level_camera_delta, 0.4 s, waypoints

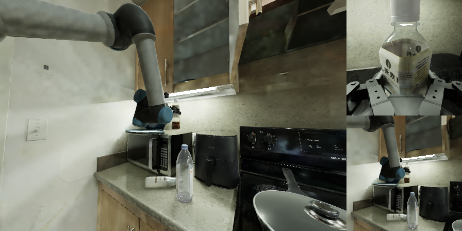R 17 -58 763, 69 26 68, 70 0 -71, 63. Camera 370, 0 -6 100, 100 -1 0

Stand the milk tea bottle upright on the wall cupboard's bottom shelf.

R479444414500502500460
